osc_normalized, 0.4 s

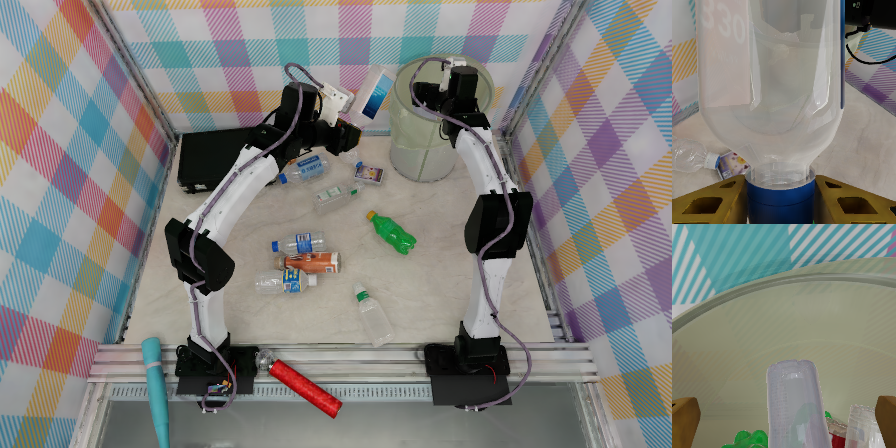R 648 -262 286, 93 7 -36, 3 -99 -10, 88. L 455 -29 333, 53 -71 -47, -73 -66 17, 29. Camera -159 -1 970, 50 1 -87, 0 -100 -2

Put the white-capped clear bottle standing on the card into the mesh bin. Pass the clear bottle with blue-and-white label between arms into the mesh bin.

[-0.002, -0.001, -0.005, 0.000, 0.000, 0.000, -0.90, -0.001, 0.002, 0.003, 0.000, 0.000, 0.000, 0.89]
